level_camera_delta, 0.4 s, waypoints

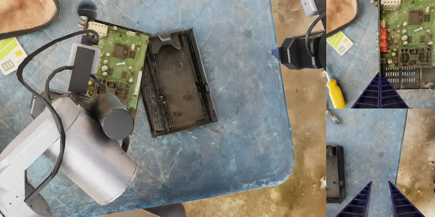R 458 751 212, -9 95 30, 96 0 28, 35. L 62 790 100, 4 93 36, 99 2 -17, 3. Camera 867, 28 95 11, 96 -28 0

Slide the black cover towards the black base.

R546483510500501500501 L510496527501518502497
